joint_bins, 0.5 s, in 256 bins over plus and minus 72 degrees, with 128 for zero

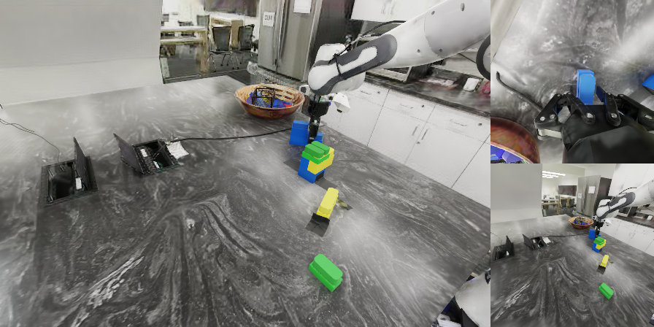R joints -9 28 -18 -97 11 124 -51, 604 -284 33, -1 0 -100, -31 95 0, 59. Camera 383 568 488, 43 -69 -58, -83 -55 4

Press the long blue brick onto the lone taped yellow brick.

128 128 128 128 128 128 128 57
